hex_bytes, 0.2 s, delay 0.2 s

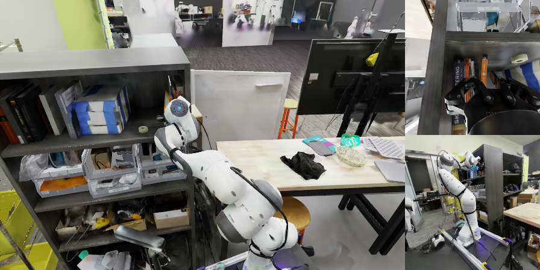R -174 558 1029, -25 57 78, -96 -7 -26, 39. Camera 1129, 0 54 84, 100 0 0

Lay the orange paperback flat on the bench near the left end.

7FB7FF7FF807801804923
